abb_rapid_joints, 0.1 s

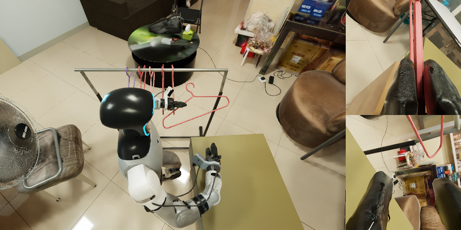R joints -29 -25 30 23 -32 -49 22, 295 31 866, 25 94 -22, 36 12 93, 36. L joints 21 9 67 -42 -74 70 -9, 211 277 896, 97 -1 -23, 13 -77 63, 7. Camera 73 -269 1584, 8 58 -81, 99 -14 0
T_ROB_R: MoveAbsJ [-29.3,-25.1,30.2,23.2,-32.2,-48.9,21.9], vmax, fine, tool0;
T_ROB_R: g_MoveTo 36.3;
T_ROB_L: MoveAbsJ [20.5,8.7,66.5,-42.4,-73.7,69.6,-9.2], vmax, fine, tool0;
T_ROB_L: g_MoveTo 7.1;

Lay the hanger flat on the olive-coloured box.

T_ROB_R: MoveAbsJ [-37.6,-25.8,33.5,27.0,-37.5,-56.7,22.1], vmax, fine, tool0;
T_ROB_R: g_MoveTo 35.6;
T_ROB_L: MoveAbsJ [22.5,8.1,56.4,-40.7,-59.2,61.4,-27.7], vmax, fine, tool0;
T_ROB_L: g_MoveTo 0.0;
